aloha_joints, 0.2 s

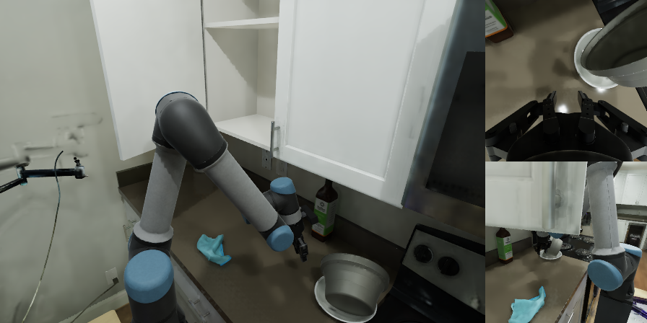R joints -203 -72 128 -161 -98 5, 510 -103 119, 19 -22 -96, -49 -87 11, 42. Camera -178 -551 828, 61 68 -40, 74 -67 0
[-3.536, -1.261, 2.234, -2.806, -1.703, 0.084, 0.50]

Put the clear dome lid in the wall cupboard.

[-3.467, -1.167, 2.020, -2.534, -1.835, -0.241, 0.50]
